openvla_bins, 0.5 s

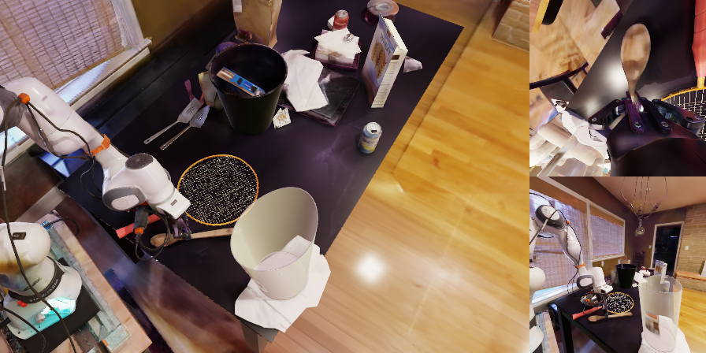R -254 192 1220, 23 68 70, -12 -69 71, 14. Camera 1174, 0 -53 -85

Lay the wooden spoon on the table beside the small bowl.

128 134 138 128 128 128 1
